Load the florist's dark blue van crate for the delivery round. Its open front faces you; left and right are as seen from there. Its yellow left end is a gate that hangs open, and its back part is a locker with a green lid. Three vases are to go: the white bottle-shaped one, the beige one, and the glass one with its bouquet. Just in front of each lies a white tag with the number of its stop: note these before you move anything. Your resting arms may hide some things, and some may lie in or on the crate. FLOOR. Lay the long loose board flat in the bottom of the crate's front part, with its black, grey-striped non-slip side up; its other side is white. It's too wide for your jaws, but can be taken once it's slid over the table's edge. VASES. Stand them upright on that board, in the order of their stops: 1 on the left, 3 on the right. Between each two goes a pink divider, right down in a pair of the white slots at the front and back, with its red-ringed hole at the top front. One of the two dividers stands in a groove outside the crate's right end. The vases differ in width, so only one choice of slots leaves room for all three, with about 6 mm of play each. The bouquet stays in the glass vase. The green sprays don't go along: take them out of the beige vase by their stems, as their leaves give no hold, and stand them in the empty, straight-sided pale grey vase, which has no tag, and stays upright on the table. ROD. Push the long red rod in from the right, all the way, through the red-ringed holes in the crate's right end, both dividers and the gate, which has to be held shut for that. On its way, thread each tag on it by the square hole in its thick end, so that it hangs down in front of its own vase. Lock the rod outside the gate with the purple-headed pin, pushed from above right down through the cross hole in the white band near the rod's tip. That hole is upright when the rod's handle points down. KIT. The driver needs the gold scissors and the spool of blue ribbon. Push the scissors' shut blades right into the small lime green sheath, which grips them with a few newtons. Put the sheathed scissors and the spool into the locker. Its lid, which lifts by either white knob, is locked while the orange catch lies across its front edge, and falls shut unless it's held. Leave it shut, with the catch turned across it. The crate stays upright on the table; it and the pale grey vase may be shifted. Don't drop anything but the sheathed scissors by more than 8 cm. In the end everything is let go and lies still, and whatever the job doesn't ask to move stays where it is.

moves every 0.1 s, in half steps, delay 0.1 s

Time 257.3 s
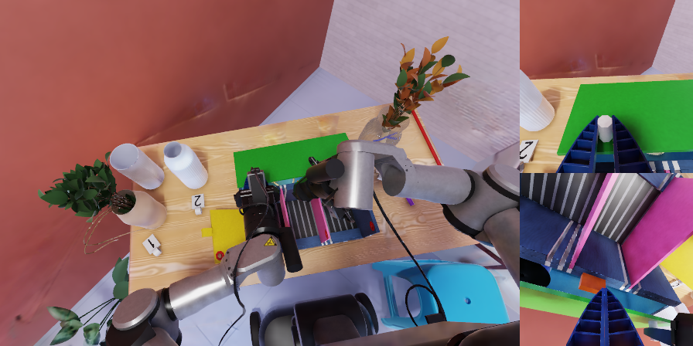C568 R520677309480595523423499437000e599618279 L485676318486543589599500516016e440633224

L504544487508498500500
L504534489502498501520
L503522490496500499520
L505514491496500499512
L503514490
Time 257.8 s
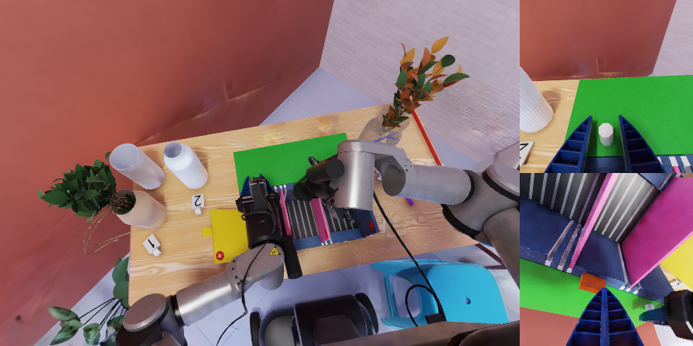C568 R520677309480595523423499437000e598618279 L485680317485537592599500516034e442637221

L505514491
L507516492
L504512493
R500512500 L499500496
R499524502 L499488497
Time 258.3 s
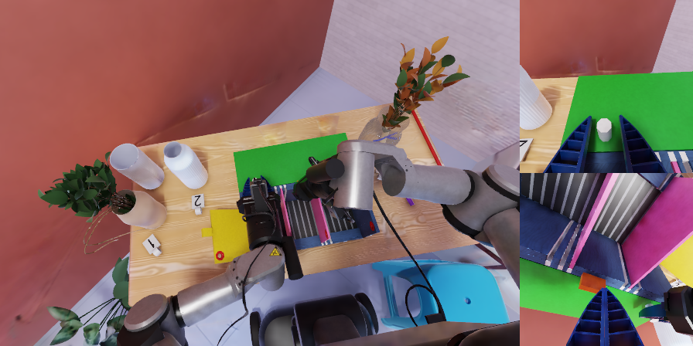C568 R520677309480595524423499437000e598619279 L486681316485538591599500517035e442637221

R499530502 L502478501
R500522500 L501482503
R496510507 L501478503
R491504514 L500472500
R491500514 L501474503
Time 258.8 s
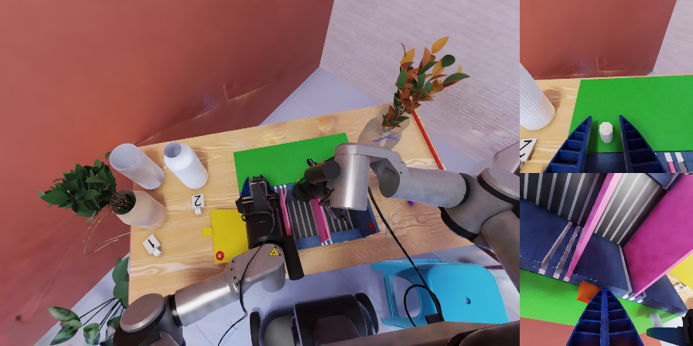C568 R519682310480595523423499437000e598620278 L485677316484539591599500517035e441636221

R493498517 L501488503
R493498523
R496496526
R501496523
R501496517
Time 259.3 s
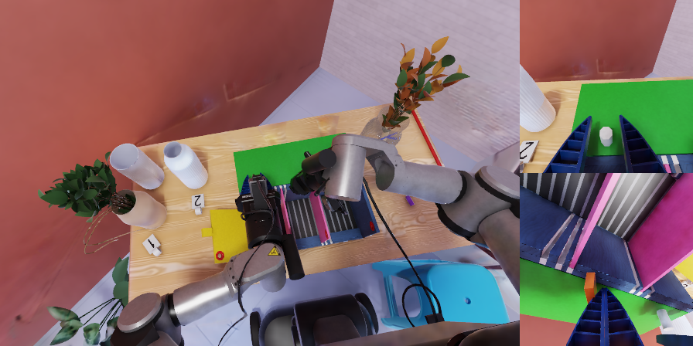C568 R518682315480595523423499436000e596619279 L485675316485539591599500517035e440635222

R506498514
R508498515
R510498516
R507498511
R505494506
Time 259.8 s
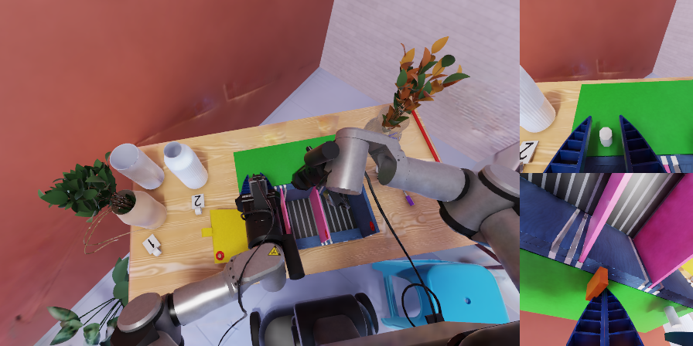C568 R519682318480595523423499436000e597618279 L486675316485538591599500517035e440635222

R501490503
R502488501
R498488499
R496486499
R496486499
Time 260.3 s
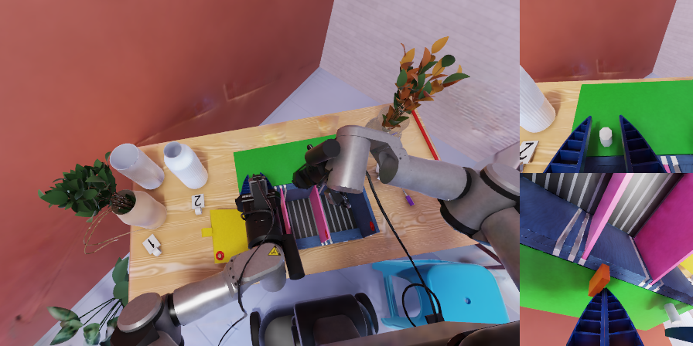C568 R520680318480595523423499437000e597618280 L486675316485538591599500517035e440635222

R496490499
R498490499
R496488499
R496488499
R496488499
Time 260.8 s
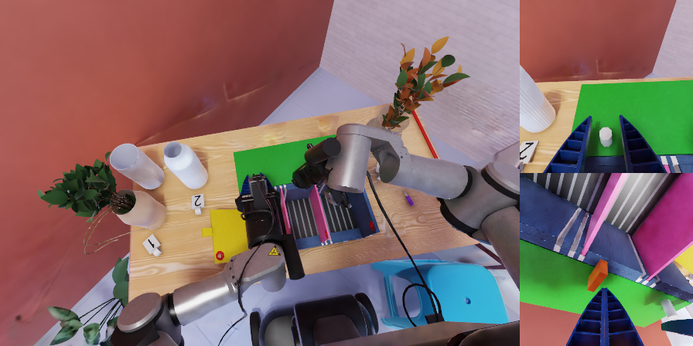C568 R520678318480595523423499437000e597617280 L486675316485538591599500517035e440635222

R497488497
R496486499
R496488499
R496490499
R498494499
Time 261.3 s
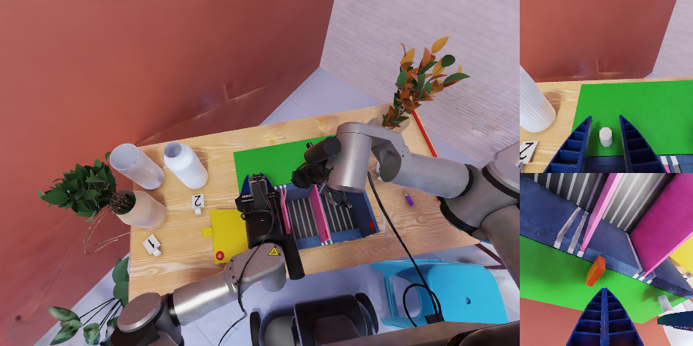C568 R519676317480595523423499437000e596616281 L486675316485538591599500517035e440635222

R498496499
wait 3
R515492519503508499500e504500499
R562476563503528497500e513504498
R622466599500550494500e526508496
R663468601496562492500e535510494
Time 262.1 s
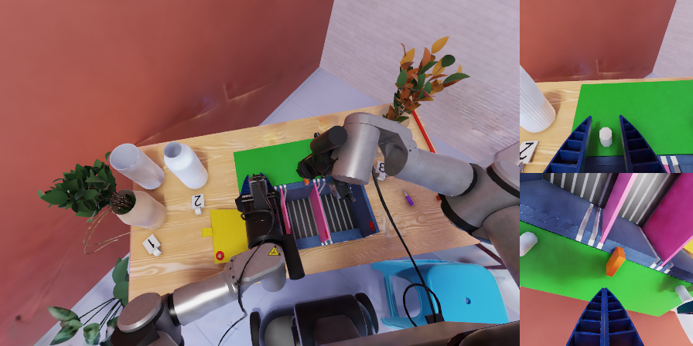C568 R524673323483595526418501443000e597616281 L486675316485538591599500517035e440635222

R661478575494558492500e533510494
R613490539493538496500e523506494
R546498512496516499500e509504497
R510502501
hold
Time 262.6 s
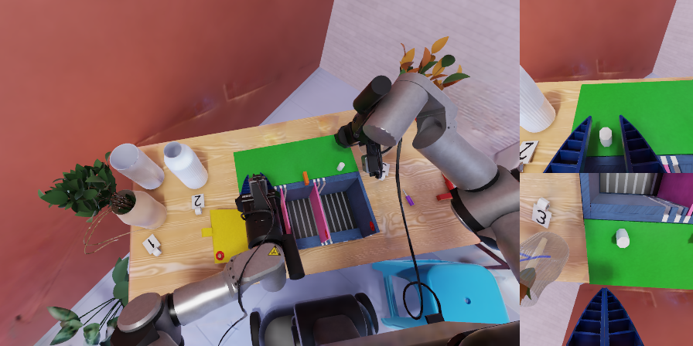C568 R555667339500596527402505479000e604618279 L486675316485538591599500517035e440635222

hold
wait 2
R514518510499508504500e504510495
R551564532496532511500e513536479
R611624547495558517500e526566458
R671676528492574512500e536582438
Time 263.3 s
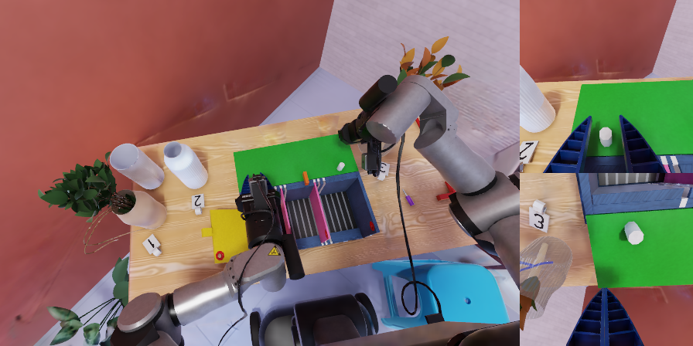C568 R562676344498596527400500494000e605622276 L486675316485538591599500517035e440635222

R709702487488578505500e537582428
R698686448486564498500e532568430
R637626444489542496500e522542450
R555552471496518499500e509518478
R508510496
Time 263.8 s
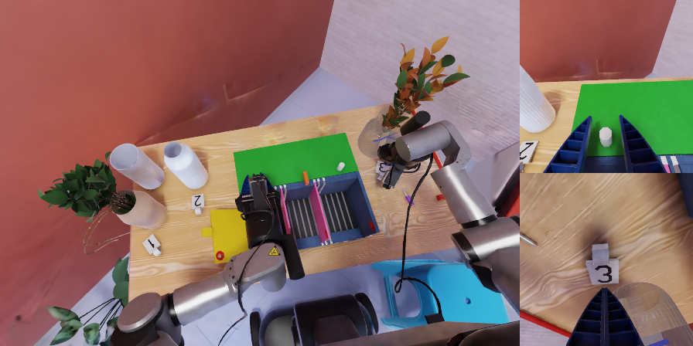C568 R603714341510598519410500544000e612638263 L486675316485538591599500517035e440635222

R497500503
hold
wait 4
R500500500499500502540
R500500500499500502540
R503500499500500500540
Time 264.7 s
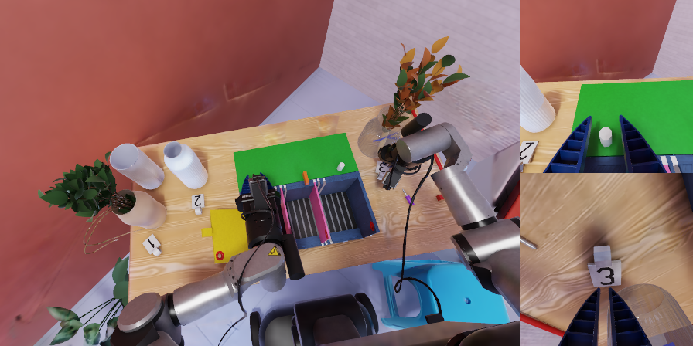C568 R604715340509598519411499546020e612638262 L486675316485538591599500517035e440635222

R502500501500498500532
R500500500500498500519
R500500500500500500507
hold
hold
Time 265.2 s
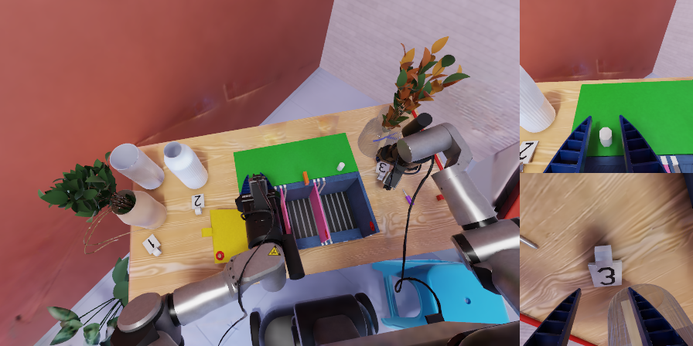C568 R604715340509598519411499546061e613638262 L486675316485538591599500517035e440635222

hold
R497510501498494499500
R495522503498488499500
R493528502500486500500
R494516500500492500500
R497516497
R498522499
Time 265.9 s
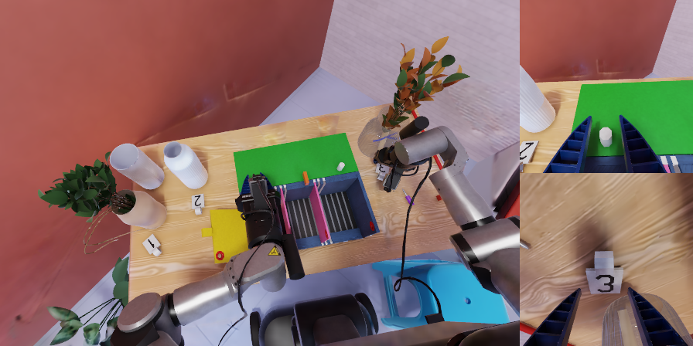C568 R604719341508598519408500538061e612638262 L486675316485538591599500517035e440635222

R498522499
R498518499
R497512501
R497504501500500500460
R497500501500500500460
